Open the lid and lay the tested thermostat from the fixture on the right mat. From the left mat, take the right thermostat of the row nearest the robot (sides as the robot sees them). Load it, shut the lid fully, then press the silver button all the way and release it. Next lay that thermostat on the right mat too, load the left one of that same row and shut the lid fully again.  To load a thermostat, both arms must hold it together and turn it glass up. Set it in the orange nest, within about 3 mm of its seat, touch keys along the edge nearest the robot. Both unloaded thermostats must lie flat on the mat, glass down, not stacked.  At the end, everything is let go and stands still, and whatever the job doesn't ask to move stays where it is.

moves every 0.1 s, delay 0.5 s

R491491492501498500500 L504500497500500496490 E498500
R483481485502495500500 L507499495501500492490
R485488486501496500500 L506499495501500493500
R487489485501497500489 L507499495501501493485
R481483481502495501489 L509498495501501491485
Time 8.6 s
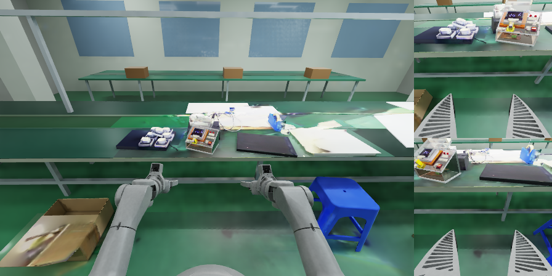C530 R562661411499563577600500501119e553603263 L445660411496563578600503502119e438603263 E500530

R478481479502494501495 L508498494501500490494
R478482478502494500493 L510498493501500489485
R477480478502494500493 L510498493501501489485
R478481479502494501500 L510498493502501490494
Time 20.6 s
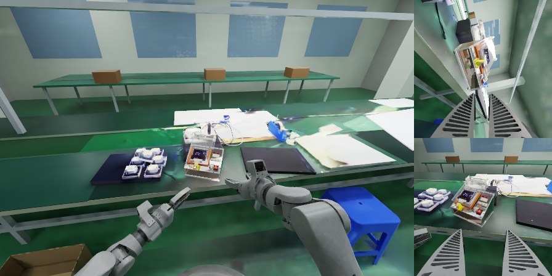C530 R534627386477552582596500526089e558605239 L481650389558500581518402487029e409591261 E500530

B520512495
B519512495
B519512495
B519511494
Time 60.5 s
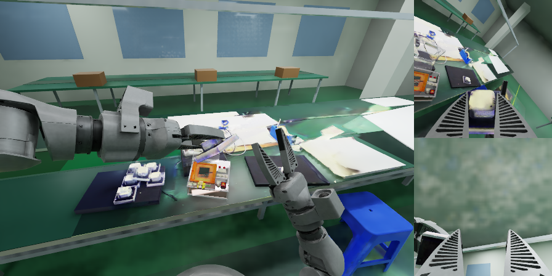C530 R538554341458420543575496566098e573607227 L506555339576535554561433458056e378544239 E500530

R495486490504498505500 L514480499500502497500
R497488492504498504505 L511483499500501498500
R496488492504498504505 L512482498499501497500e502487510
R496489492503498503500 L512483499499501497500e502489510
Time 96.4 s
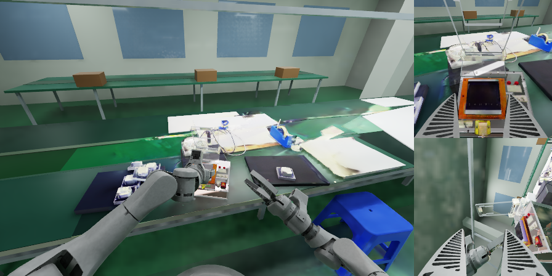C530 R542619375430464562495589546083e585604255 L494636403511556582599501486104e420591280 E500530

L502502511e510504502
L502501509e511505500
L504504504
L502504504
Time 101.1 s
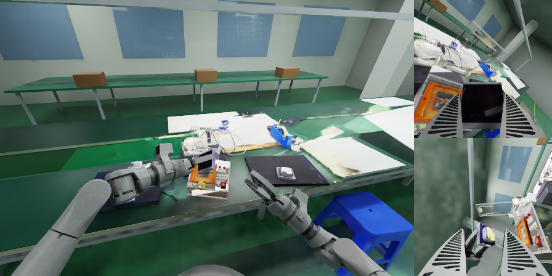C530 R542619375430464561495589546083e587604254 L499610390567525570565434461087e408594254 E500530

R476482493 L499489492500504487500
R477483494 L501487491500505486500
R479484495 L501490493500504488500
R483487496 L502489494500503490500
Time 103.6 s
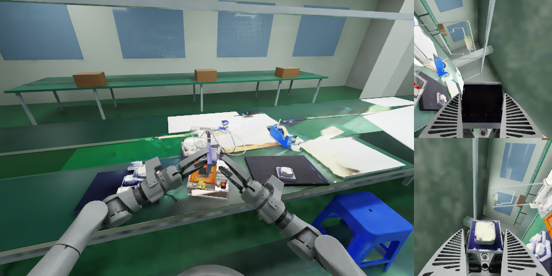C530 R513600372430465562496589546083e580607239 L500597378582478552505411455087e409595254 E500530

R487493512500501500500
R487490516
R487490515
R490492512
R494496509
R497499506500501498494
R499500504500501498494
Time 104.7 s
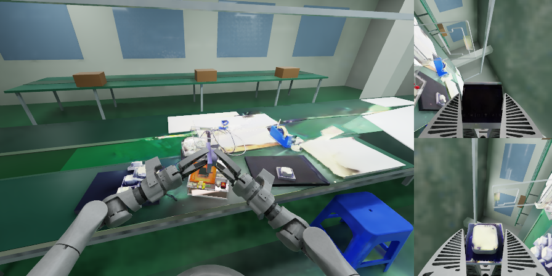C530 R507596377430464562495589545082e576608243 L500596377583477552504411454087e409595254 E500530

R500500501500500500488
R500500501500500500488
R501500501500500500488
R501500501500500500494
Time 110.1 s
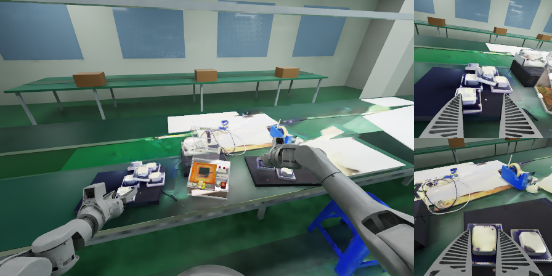C530 R583646434509564576599504484053e584591288 L411643375495544590599488511083e400584216 E500530

R497508501 L495510512
R498507501 L496508510501499501500
R498505501 L498506508
R498503501 L498504507
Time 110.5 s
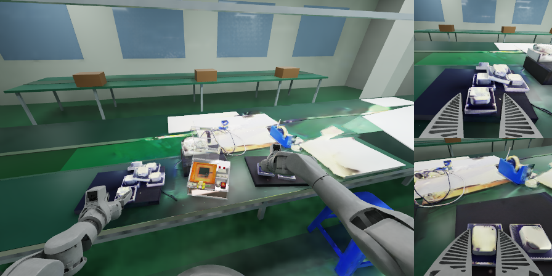C530 R585656436513565575598501482053e580591290 L405647376484543589598498518082e402586219 E500530

R498503502 L497503506e498500507
R498503501 L498502505
R498502501 L497502505
R497502501 L498503504
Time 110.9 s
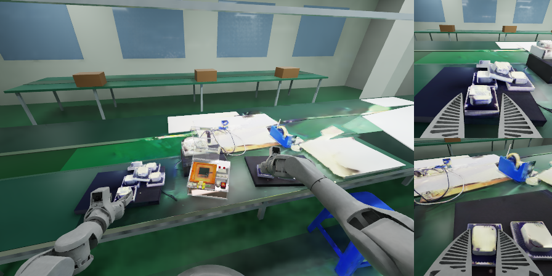C530 R585659436513565575598501482053e580591290 L404652380483543589598499519078e403589223 E500530

R497503501 L499503504
R498502501 L499501504
R498501501 L499499503
R498500500
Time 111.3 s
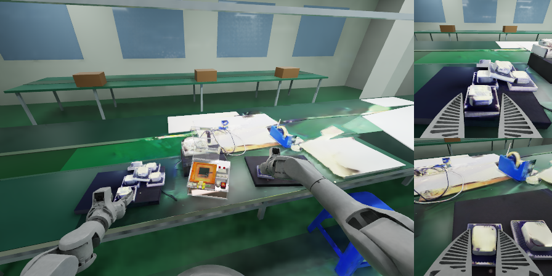C530 R585661436513565575598501482053e579591290 L403654381483543589598500519078e403589225 E500530

R498500500
R497501500
R497501500
R498500500
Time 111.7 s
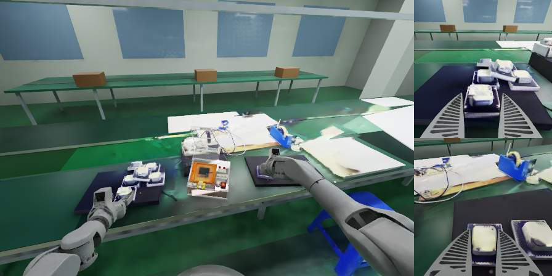C530 R585661436513565575598501482053e579591290 L403655382483543589598499519078e403590227 E500530

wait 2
R499500500500500499534 L499504507
R499500500500500499534 L497509515
R500486494500500500520 L495508518
R500474488 L494505518
R501477486 L496503513
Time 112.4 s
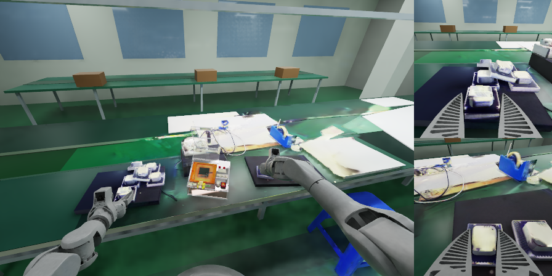C530 R584661436513565575598501482053e579591290 L403655383483542589598500519078e403590227 E500530

R500484486 L497502509
R501493491 L499501505500500500494
R501500495 L499500502500500500494
R502503497 L500500500500500500488
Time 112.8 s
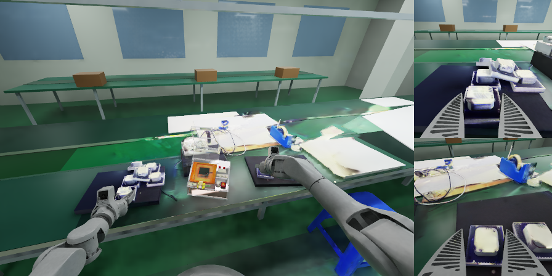C530 R583657436513564576598501483085e580592289 L402659388483543589598500519078e404591232 E500530

R502503497 L500500499500500500488
R502503497 L500500499500500500488
R502503497 L500500500500500500488
R502501498 L500500500500500500488
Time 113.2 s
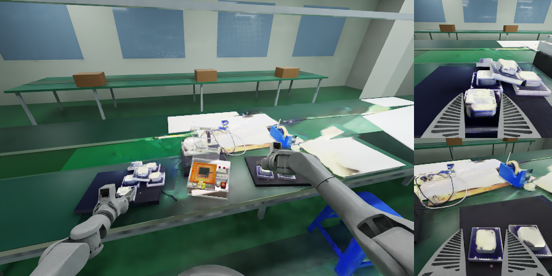C530 R583650432513564576599500483085e583593286 L401659391483542589598500519074e404592235 E500530

L500500499500500500488
L500500499500500500494
L500500500500500500494
R495491492505497500500 L500485495500500500494
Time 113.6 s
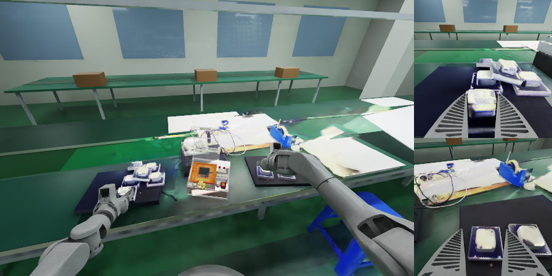C530 R583651432513564575599500483085e583593286 L401659391483542589598500519060e404592235 E500530

R490482484509495500500 L500470491500500500504
R486477476512492500500 L507462485499503498500
R484474472514491501500 L515463479498505497500
R485474470515491500500 L526466473497509495500
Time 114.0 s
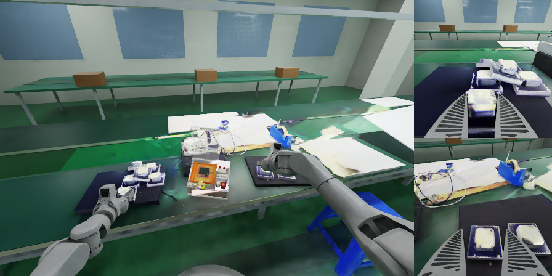C530 R583651432513565575598500483085e584593285 L401659391483542589598500519059e404592235 E500530

R484474469515491500500 L535470469496511493500
R483474469514491500500 L539472467496512493500
R483474468514491500500 L540472466496512492500
R483473469515490500500e510498455 L539472466495512492500
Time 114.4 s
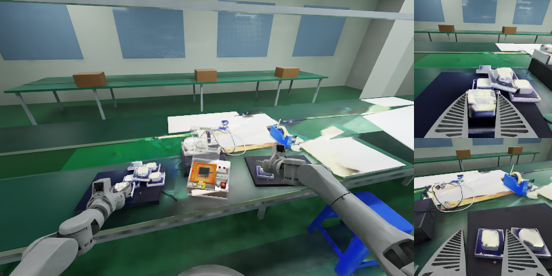C530 R578642426506553584600503491085e590597272 L402647387485543589598497517059e400588229 E500530

R482473469515490501500e506498458 L539471466495513493500e490474480
R481475467514491502500 L539471468496513493500
R482472468514491502500 L540471469496512492500
R482470468515491502500 L540470471496511492500
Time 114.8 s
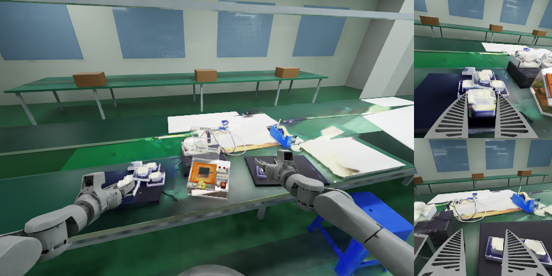C530 R572629414494534594600505504085e600598252 L415633376503547588599488503059e395579218 E500530

R483470468515492503500 L540468473496511492500
R484471468515492503505 L540466475497510492500
R484470468515492504505 L540466477497510493500
R485469468515493505505 L540465480497509493500
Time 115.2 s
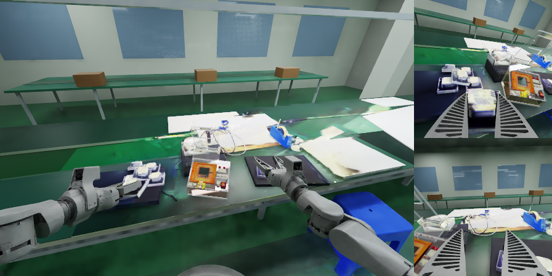C530 R565617403481513597598504518085e603597237 L430620363523550583596476488059e392570210 E500530

R485469467515493505500 L539463483498508493500
R483470466514492506500 L539461486498508493500
R482470467514492506500 L540461487498508493500
R483470467514492507500e481509497 L540460490499507494500
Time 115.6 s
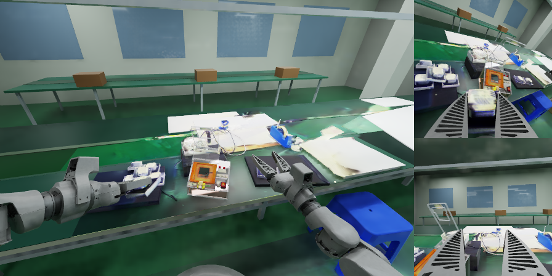C530 R558603390469490595595503531087e602596228 L446606353541550576590463476059e390565208 E500530

R484468468514493508500e480510499 L540459492499506494500
R486466469514494509500 L540458494499506493500
R485465468515493509500 L540458495499505493500
R485465468515493508507 L540458495499505494500
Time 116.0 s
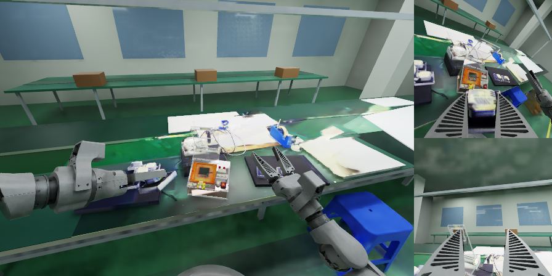C530 R552589377461468586591502542090e598598224 L463591345556548568581451468059e386560212 E500530

R485465468514493508507 L540459495499505494500
R485465468514493509506 L540459495500505494500
R485465468515493509500e476509508 L541458494500505493500
R485464468515493509505e473510508 L541459494499505493500
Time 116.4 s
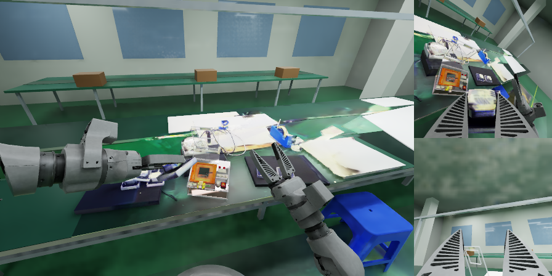C530 R546577364458448574586504551090e592601223 L479575342566543562572441463059e381552220 E500530

R486465468514493510500 L541459494498505494500
R485465467514493509500 L542459493499506494500
R486465468514494508500e473506508 L540460495500505493500e505465527
R487469472513494508505e468506505 L535465496499504494500e506469523
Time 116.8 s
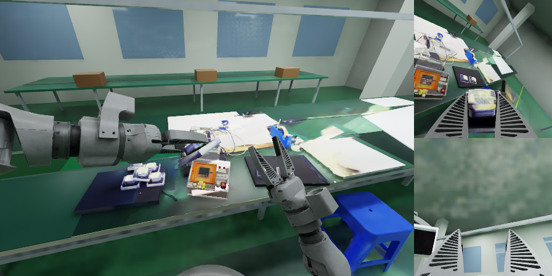C530 R540563350459430558580503561097e586604226 L496558340574537556563433460059e378542231 E500530

R490474477510495508505 L531466496500504495500
R491479482508496505500 L523470498501503497500
R493483485507497504500 L521463497504503497500e500498526
R496490491504498502500e485501501 L515465498505502497500e500497519
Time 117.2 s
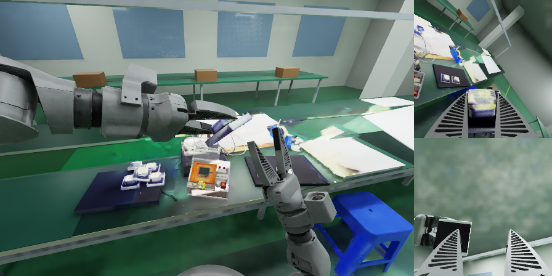C530 R534550337464415539573500568100e578606229 L513542337582530549552426458059e378529242 E500530

R497495495e487500498 L510470497505501498500e500497511
R498499498 L504476498506500499500
R497500497 L501492499
R497500497 L501498499
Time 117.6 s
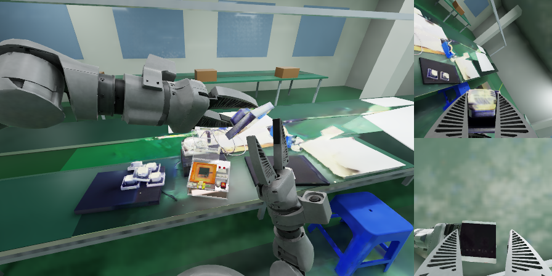C530 R531541329470408526568498573103e570608231 L522537336585528544546421461059e379523250 E500530

R497500498
R498500498
hold
hold
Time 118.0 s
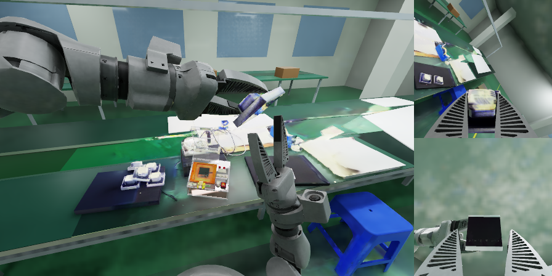C530 R531539328471407524568498574103e566608231 L525529336586524545544421457059e379523254 E500530

hold
hold
hold
R496480505501501501500
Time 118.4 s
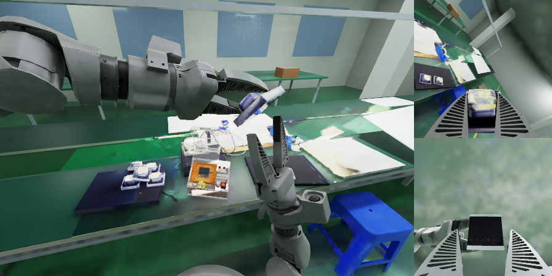C530 R530539327471407523567497574103e566608231 L525529336586524545544421457059e379523254 E500530

R492460510501501503500
R497470508501500503500
R501489502e491500502
R502497501e494500499
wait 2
R500499500500500500494
R500499500500500500494
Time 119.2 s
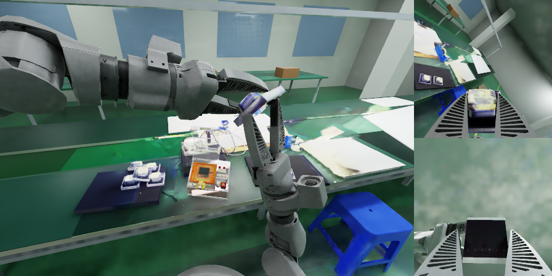C530 R528530330472407523568497573103e564608233 L525529336586524545544422457059e379523254 E500530

R500500500500500500488
R500500501500500500488
R500500501500500500488
R499500500500500500488
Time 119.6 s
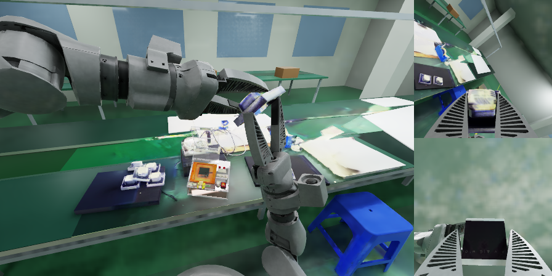C530 R528529330473407522568498573103e562608233 L525529336586524545544421457059e379523254 E500530

R499500500500500500494
R499500500500500500494
R498510504497498495494 L498511504497499495500
R496521508494497490504 L496523508494498490500
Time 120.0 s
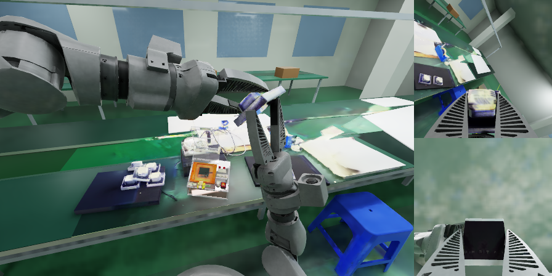C530 R528529330473406523568498573089e562608233 L525529336586524545544421457059e379523254 E500530

R495528510492496487500 L495531509491497486500e503585501
R495531511492496486500 L494534510490496485500e508579489
R496522507494497489500 L497524506492497488500
R496522507494497489500 L497526506492497488500
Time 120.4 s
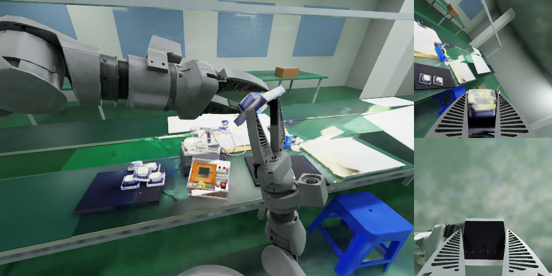C530 R528530330472407523568498573089e563608232 L525529336586523545544421457059e379526255 E500530

R495528510492496487500 L495531509492497486500
R495523507494497489500 L495526507493498489500
R495524507494497489500 L496527507493497489500
R495528510492496487500e522492497 L496532509492496487500
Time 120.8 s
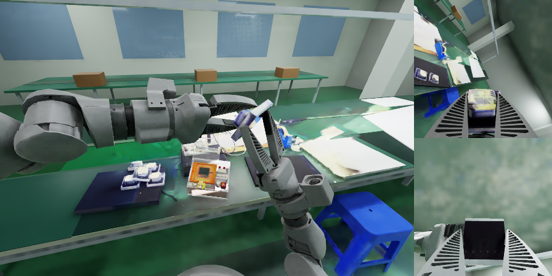C530 R527540335455416530564493577089e574607230 L523540340587513547532411466059e380552254 E500530

R495523507493497489500 L496526507493497489500
R495523507494497489500 L496526507493498489500
R494528510492496486500 L495531509492497486500
R495522507494497489500 L496525507494497490500
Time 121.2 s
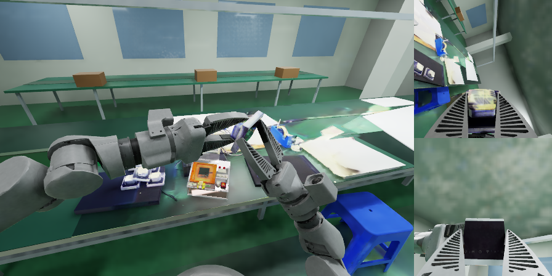C530 R525549338442426534559490580089e584605228 L522550344587503550518405475059e383565247 E500530

R495522507494497489500 L496525507494497490500
R494527511492497486500 L496530510492497486500
R495519507494498490500 L497522507494498490500
R495518508494498489500 L497521507494498490500
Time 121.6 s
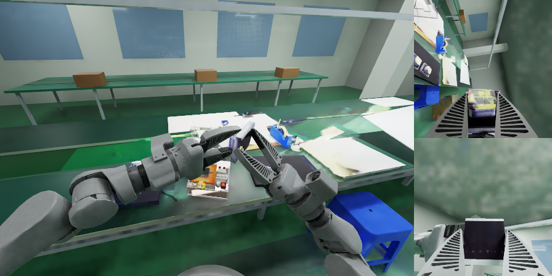C530 R524559342429441538554489584089e592602228 L520561347584493554501401485059e388573241 E500530

R494524512492497485500 L496527510492498486500
R493528514491497483500 L496531513491498484500
R493525515491497483500 L497528514491497483500
R493522515491497482500 L497525514491497483500
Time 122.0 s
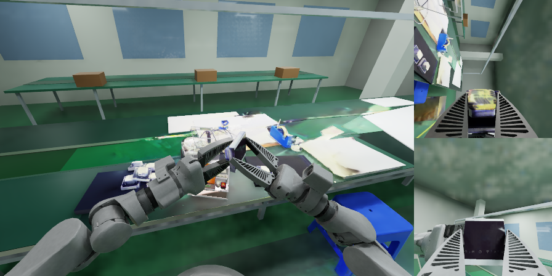C530 R522568346419457540548488587089e602597230 L519572351580485558485401494059e393581238 E500530

R493521515491497482500 L497523514491498483500
R493519516492498483500e518481525 L497521514491499483500
R493517516492498483500e514482529 L497519515492498482500
R493515517492498482500 L497517515492498482500
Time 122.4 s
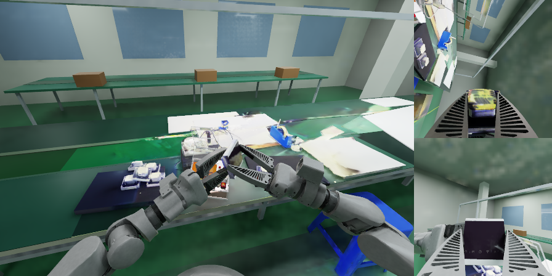C530 R520578351411480540543490590089e611590234 L517583355574476563466406505059e400588237 E500530

R493514518492498482500 L497516516492499482500
R493512518492498482500 L498514516492499482500
R493510518492499483500 L498512516492499482500
R493509518493499483500 L498510516492499482500
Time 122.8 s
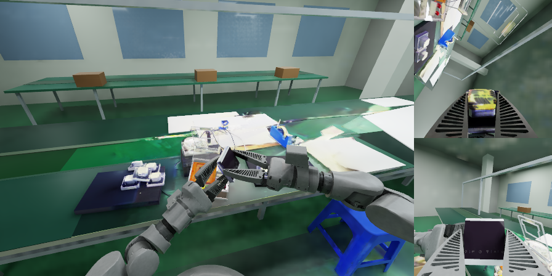C530 R517588358408508538538492592088e620582243 L516594361565469570444419516059e409596240 E500530

R492509519493498483500 L497510516492498482500
R492507519493498483500 L497508516493498482500
R492505517493498485500 L498506515494499483500
R494499512496499490500 L499500510497499488500
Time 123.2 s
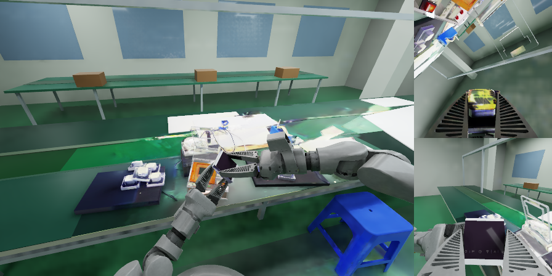C530 R515596365413536533534496594088e622575259 L515603367555463575425438524059e418601244 E500530

R495498510497499492500 L499499508497499490500
R495504509496499492500 L499503507496500491500
R495503508496499493500 L499503507497500492500
R496501507497499494500 L500501506498499493500e516503500
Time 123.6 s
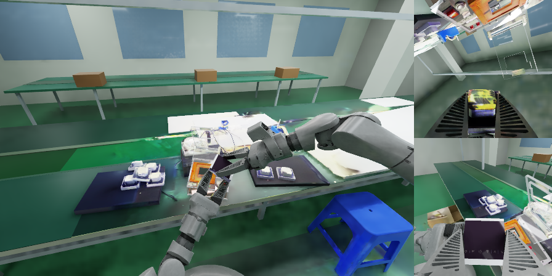C530 R513604371424560526531499595088e617572279 L514610373544462581413461529059e427605250 E500530

R497500504498500496500 L500499503499499495500e514504496
R497501502498500497500 L500500501499500495500
R498504501498499497500 L501503501498500496500
R497502503498499497500 L500501503498500496500
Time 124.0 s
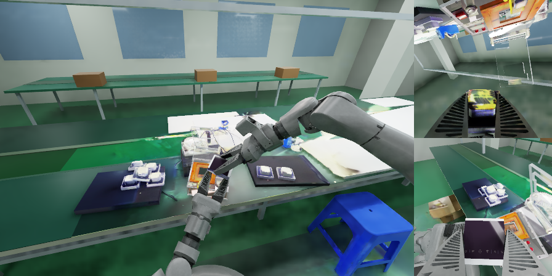C530 R511606375432571521530501595088e610568292 L513612376538461584408475530059e432606253 E500530

R497502503498500496500 L500501503498500496500
R497503503498500496500 L500501502498500495500e514502496
R498501501 L501500501499500497500e514503494
R499501499e501493503 L502500498
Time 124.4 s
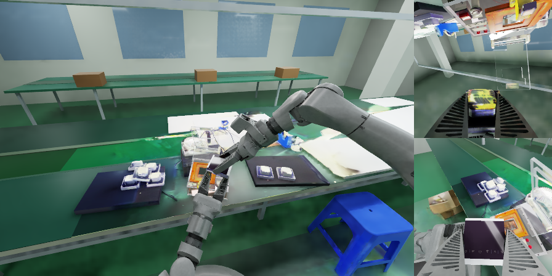C530 R510607377437575518530502595088e606565298 L513613378534461586406482529059e437607254 E500530

R499501498e502494501 L501500498
R499499498 L501498498
R498500498 L501498499
R498500498 L500499499
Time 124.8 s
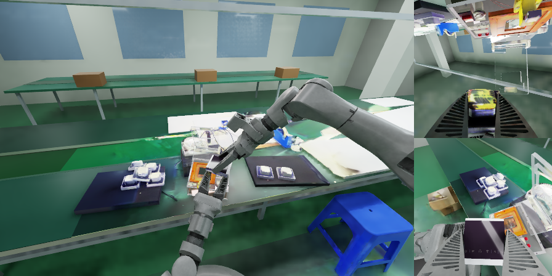C530 R510608379441579517530502595088e603563302 L513614380532462587405487529059e440607253 E500530

R498500498 L500499499
R498500498
hold
hold
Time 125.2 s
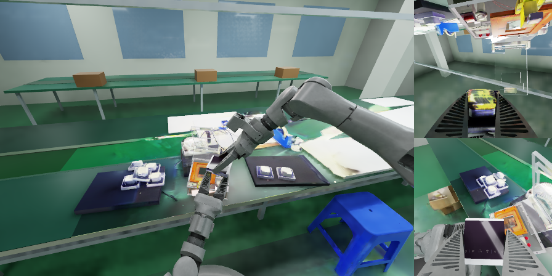C530 R510608379441579516530503595088e603561303 L513615380532462587405488529059e441607252 E500530

R499501499500499500490 L501499499500500500528
R499500499 L501499499500500500528
L501500499500500500517
L500501500
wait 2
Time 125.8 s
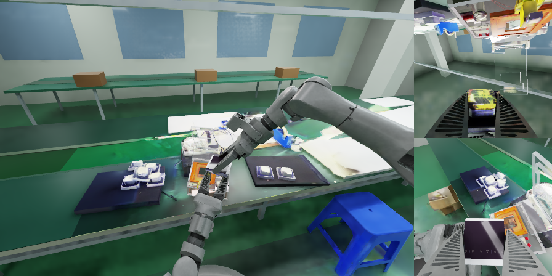C530 R510609379441579516530503595088e603561303 L513614380532462587405488529064e441607252 E500530

hold
L495513493
L491526486
L491528484501500501500
